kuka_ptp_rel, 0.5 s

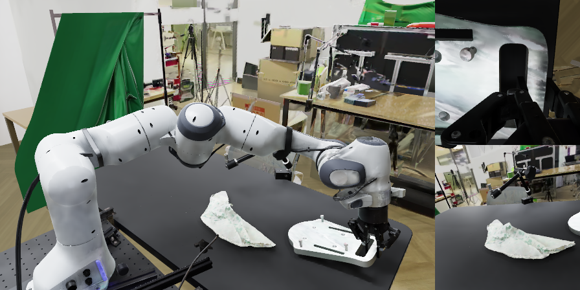R joints -11 78 -57 -56 57 120 119, 620 -536 80, 6 -19 -98, 5 -98 19, 22. Camera -191 -713 726, 64 65 -41, 71 -70 0

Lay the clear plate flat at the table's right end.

PTP_REL {A1 -4.05, A2 1.73, A3 1.76, A4 3.77, A5 0.54, A6 -3.08, A7 2.72}
GRIP(0.4)
